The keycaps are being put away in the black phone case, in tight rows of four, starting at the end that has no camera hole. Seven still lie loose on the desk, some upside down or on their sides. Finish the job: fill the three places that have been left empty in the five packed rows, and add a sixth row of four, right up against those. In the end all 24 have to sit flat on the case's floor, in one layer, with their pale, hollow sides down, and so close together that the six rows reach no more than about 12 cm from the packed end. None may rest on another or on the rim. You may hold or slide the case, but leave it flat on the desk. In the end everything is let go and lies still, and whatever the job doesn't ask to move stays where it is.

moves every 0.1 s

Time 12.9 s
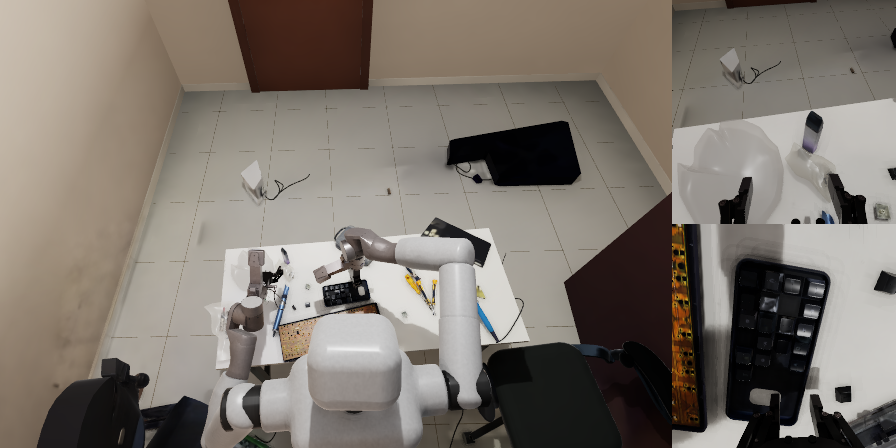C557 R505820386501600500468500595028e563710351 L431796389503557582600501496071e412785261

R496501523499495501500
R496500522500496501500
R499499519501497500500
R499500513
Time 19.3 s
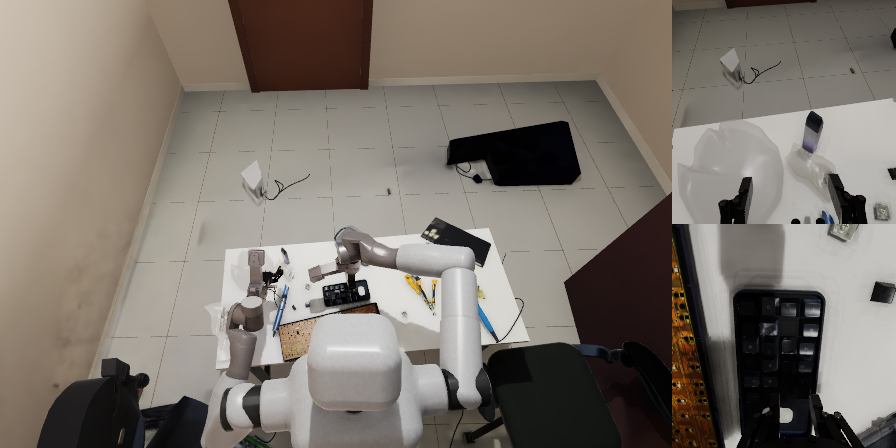C557 R501820382500600499481501598028e567720351 L431796389503557582600501496071e412785261

R506499506
R508499507
R507499506
R504499504
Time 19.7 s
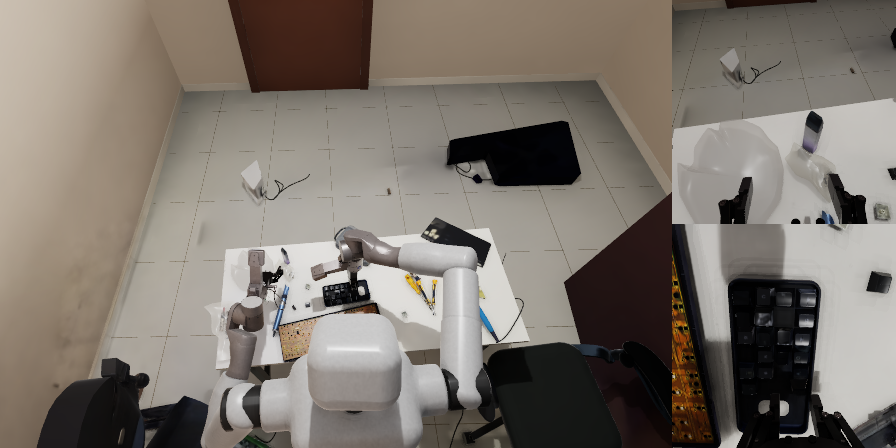C557 R503820383500600499481501598028e568719351 L431796389503557582600501496071e412785261

R502500502
R501500502
R501500502
hold
hold
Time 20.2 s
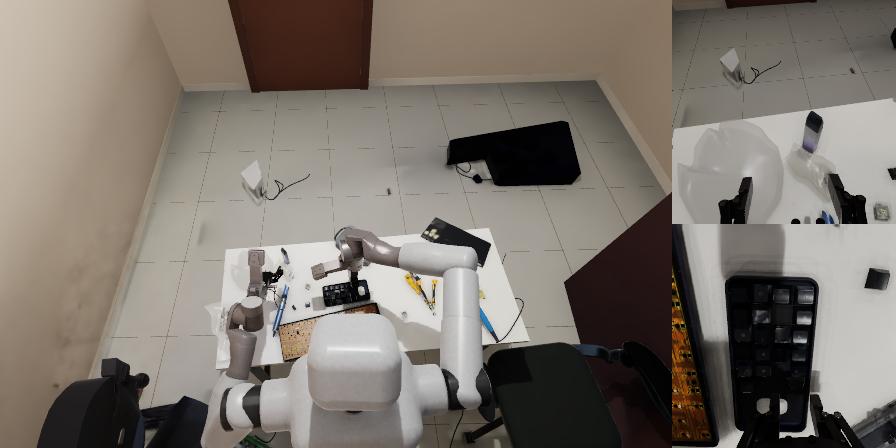C557 R503820384500600499481501598028e568719351 L431796389503557582600501496071e412785261

hold
R494503499
R489505499500501500500
R491505498
R495506498
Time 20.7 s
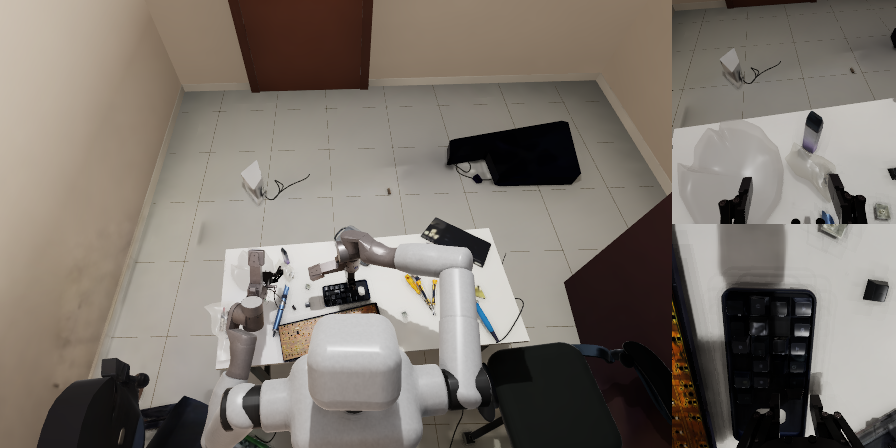C557 R501822384500600500482501598028e565721351 L431796389503557582600501496071e412785261

R497507499
R497505498
R498504499
R499504499
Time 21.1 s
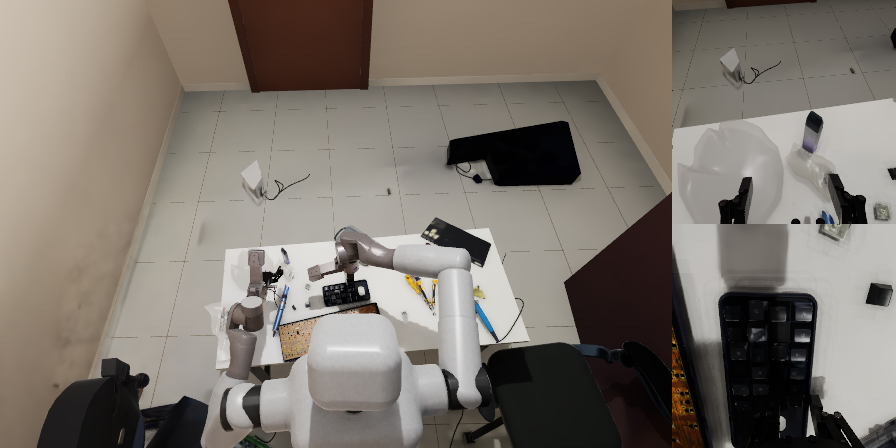C557 R500823384500600499482501598028e565722351 L431796389503557582600501496071e412785261

R500503499500501500483
R499502499500501500483
R499501499500500500490
hold
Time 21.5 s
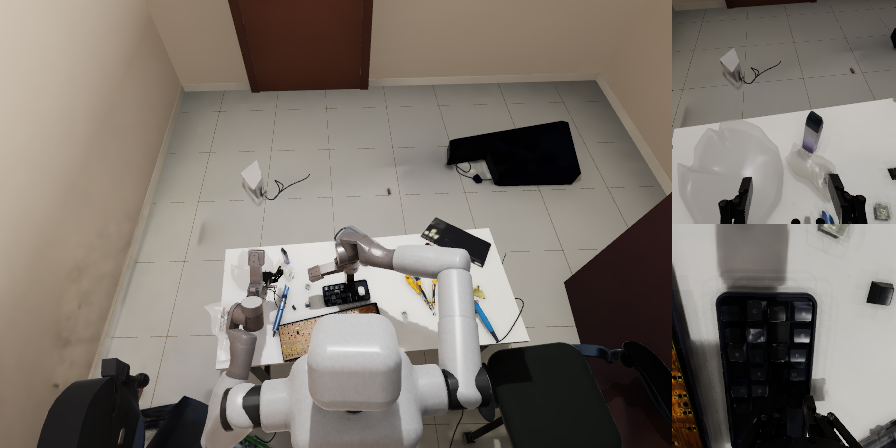C557 R500824384501600500483500598016e565722351 L431796389503557582600501496071e412785261

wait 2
R501500500500500500506
R503500501
R505500502
R506499503
R506500503
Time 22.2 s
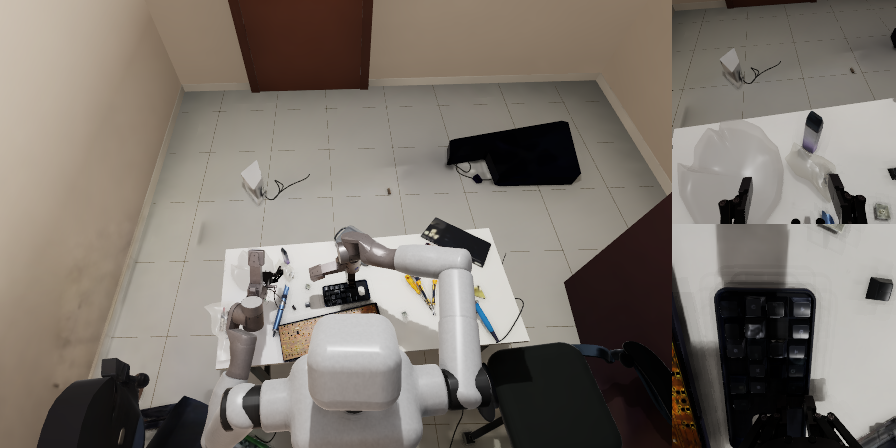C557 R501824384500600500483500598016e565722351 L431796389503557582600501496071e412785261

R505500502
R504500501
R503500500
hold
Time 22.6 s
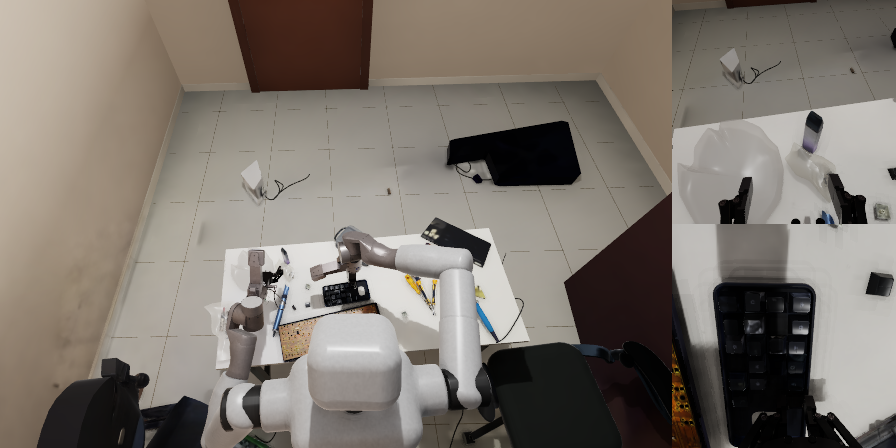C557 R502824385500600500483500598016e566722351 L431796389503557582600501496071e412785261

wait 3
R502500501
R502500502
R502500502
hold
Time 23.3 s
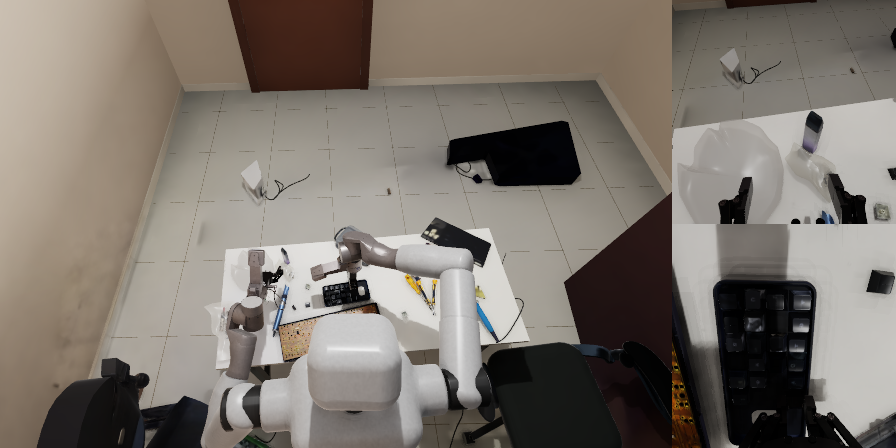C557 R503824385501600500482500598016e566722351 L431796389503557582600501496071e412785261

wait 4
R500500501
R500500501500500500514
R500499501500500500509
R499492500500500500505
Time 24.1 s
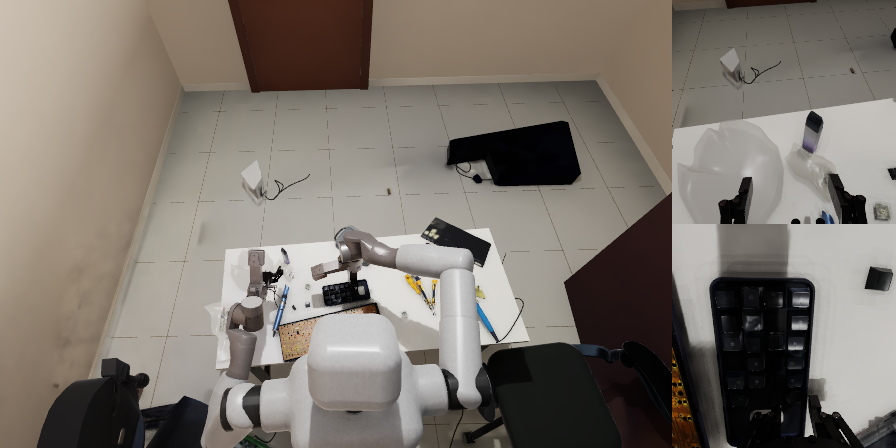C557 R503824385501600500483501598025e566722351 L431796389503557582600501496071e412785261

R499486500
R509488493500498499500
R518494487501495497500
R527498483501494496500
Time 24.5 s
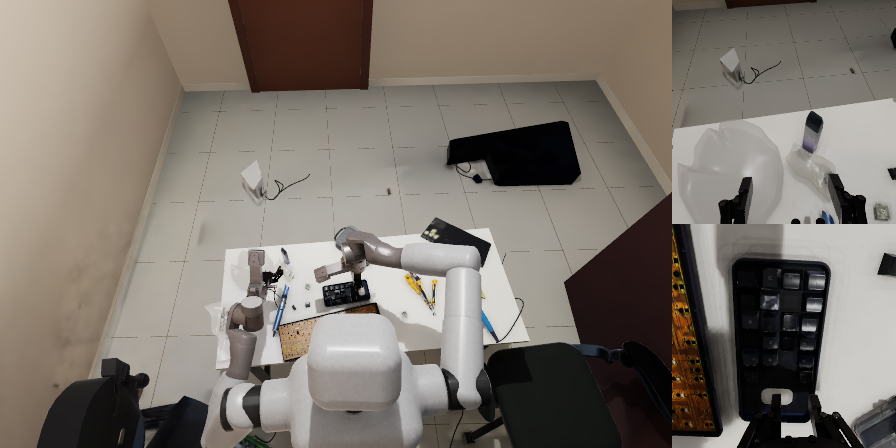C557 R508820382504600501478500598026e571718350 L431796389503557582600501496071e412785261

R530498481500495496500
R530498482500496497500
R529498482501496497500
R530499480501496497500
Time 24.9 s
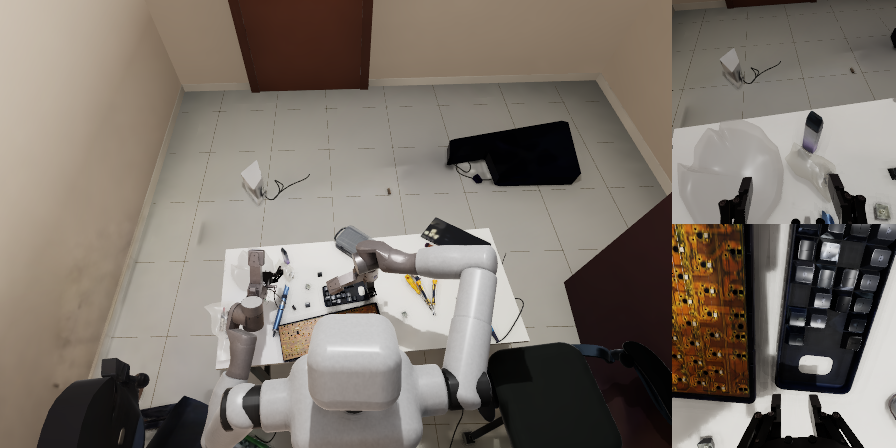C557 R520820374509600502472500596026e580714348 L431796389503557582600501496071e412785261

R529499481501496497500
R529499481501496497500
R530499481501496497500
R529500481500496497500
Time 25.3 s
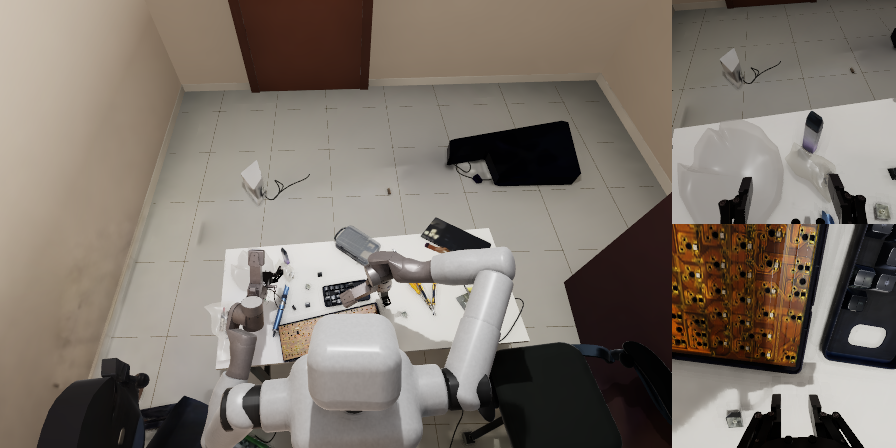C557 R531820368512599504467500595026e588711345 L431796389503557582600501496071e412785261

R528500482500496497500
R525500484501496498500
R521500486501497498500e520501489
R517499488e517504491
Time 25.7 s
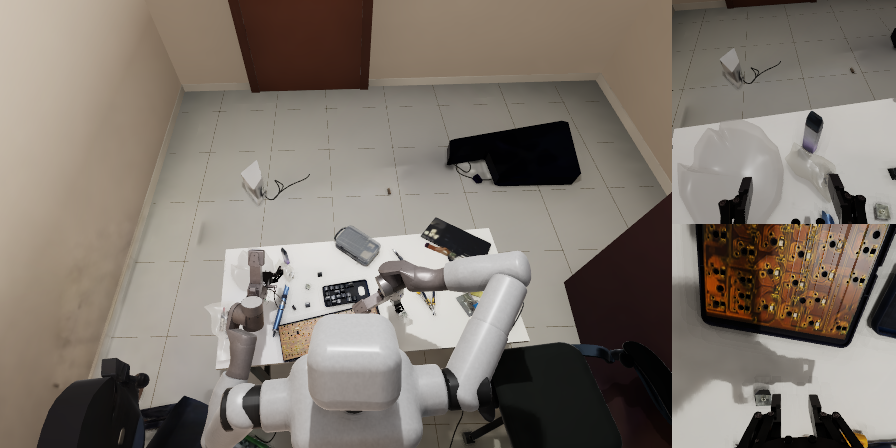C557 R542820361516598507462500593026e595710341 L431796389503557582600501496071e412785261

R510500489499499500500
R508501492500498499500
R508501494
R507501494500498499500
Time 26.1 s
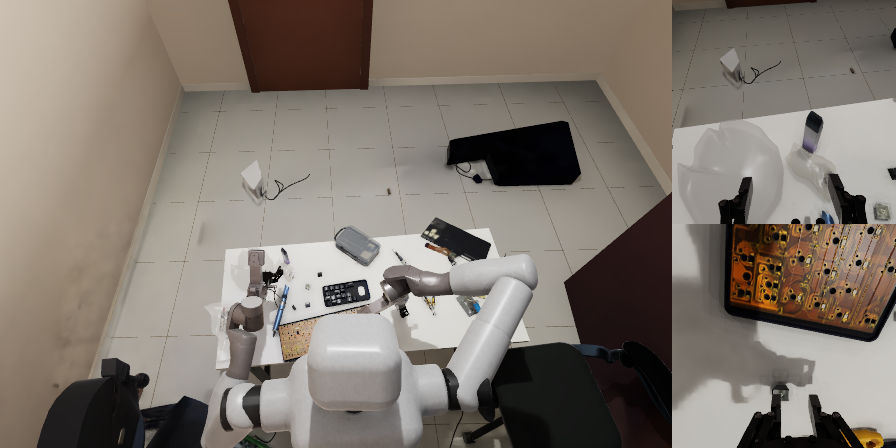C557 R545820358517598507461500592026e598710339 L431796389503557582600501496071e412785261

R506501495501498499500
R506501495501498499500e507507496
R506501495e508508496
R505502494499499499500
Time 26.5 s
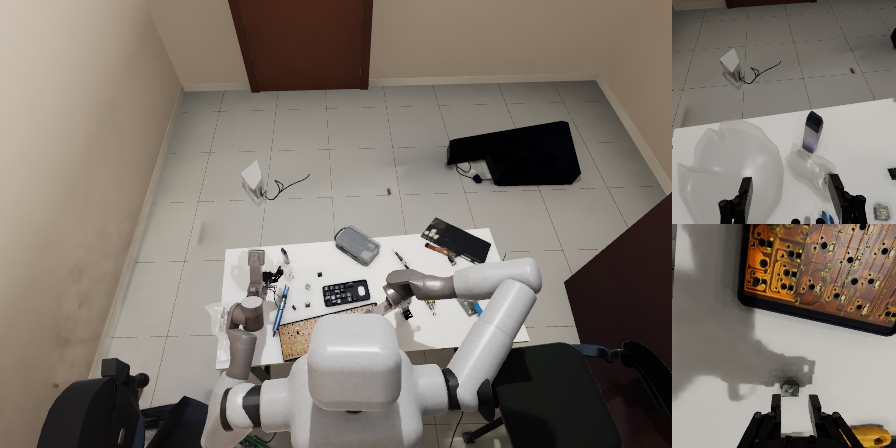C557 R548821357519598509458500591026e601711337 L431796389503557582600501496071e412785261

R502501496
R501501498
Re503505499
Re503505498
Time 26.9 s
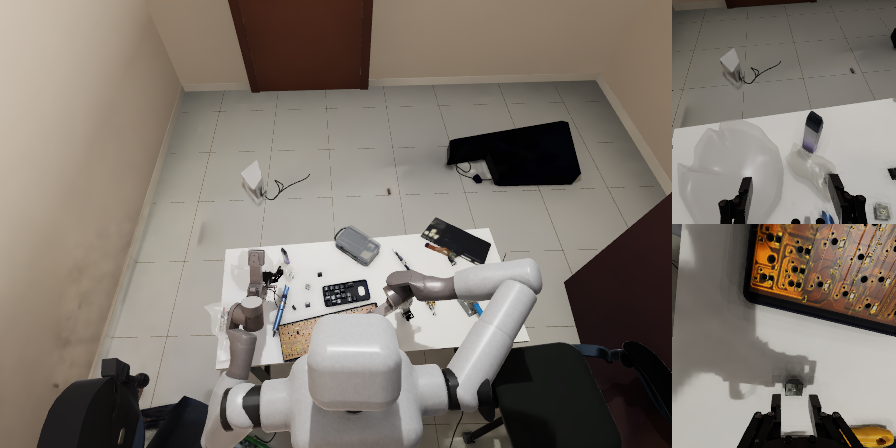C557 R549821356520598509457501590026e601712337 L431796389503557582600501496071e412785261

R498500498
hold
hold
hold
hold
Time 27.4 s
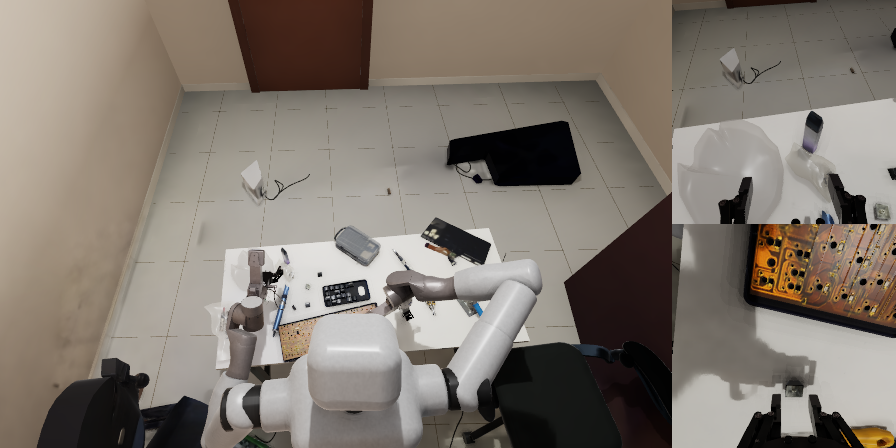C557 R549821356519598508457501591026e602712337 L431796389503557582600501496071e412785261

hold
hold
R502505500
R503510501
R503512501
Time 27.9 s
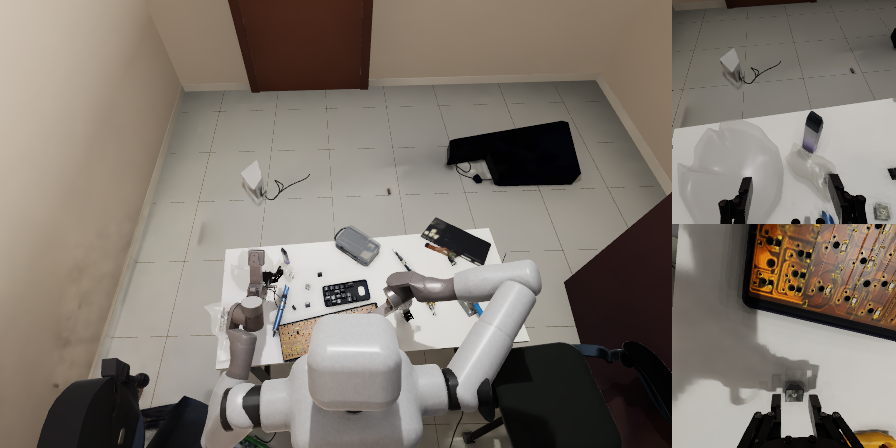C557 R549823356519598509457500590026e602714337 L431796389503557582600501496071e412785261

R502512500
R501508500e503511499
R501505500e504510498
R500503499500501500485
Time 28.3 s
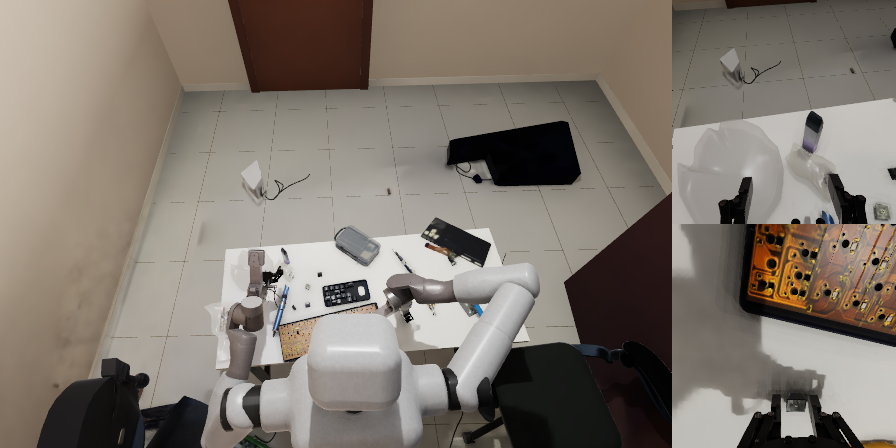C557 R549826356519598508457501590023e602717337 L431796389503557582600501496071e412785261

R501502500500500500485
R500501500500500500491
R500500501500500500495
R500500501500500500495
R500500501500500500495
R500496500496501508504
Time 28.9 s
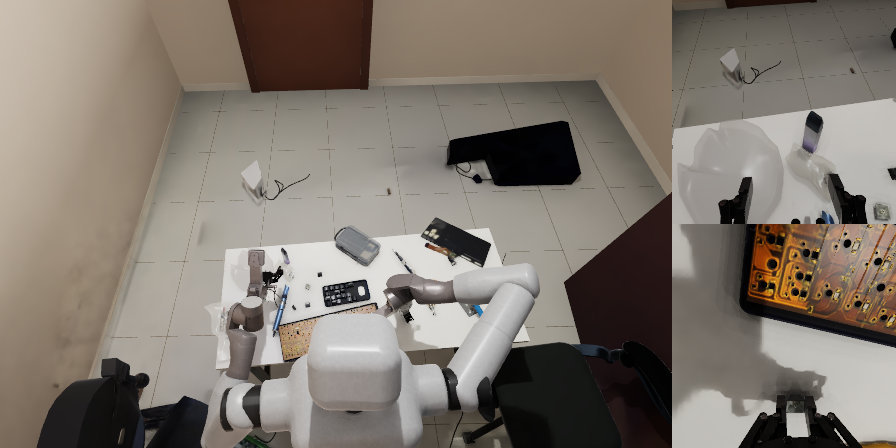C557 R549826356517598507457501590017e604717335 L431796389503557582600501496071e412785261

R500492500493502515500
R503493503492504518500
R502496503492503518500
R504498503493503517500
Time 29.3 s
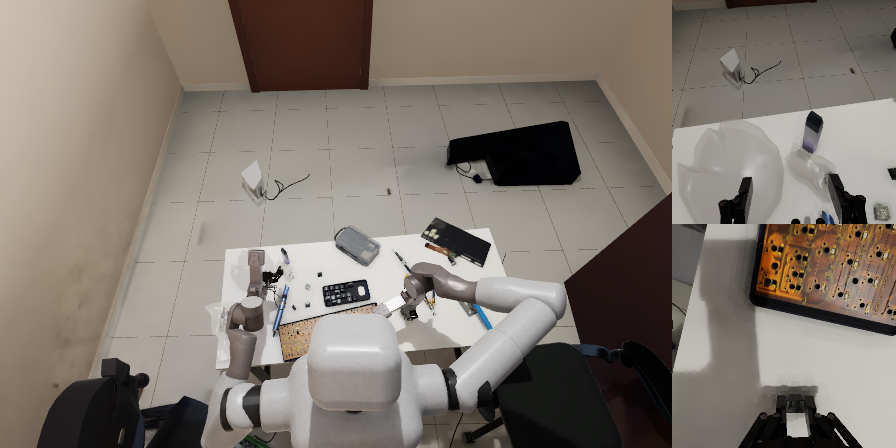C557 R549824355492600495458501591017e615718324 L431796389503557582600501496071e412785261

R503499503492503517500
R503500502492504518500
R504500502492504518500e513511481
R504501501492503517500
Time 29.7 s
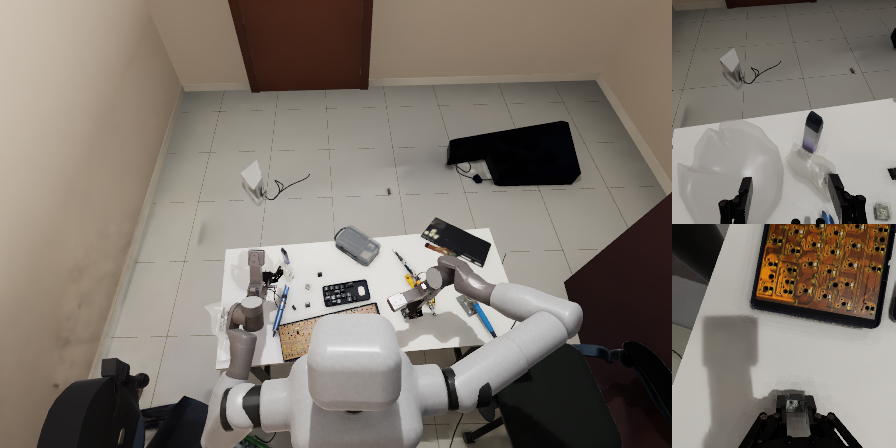C557 R548823356468594486461500592017e620720316 L431796389503557582600501496071e412785261

R503501501492503517500
R503502501492503517500
R504502501492503517500
R504503500492503517500
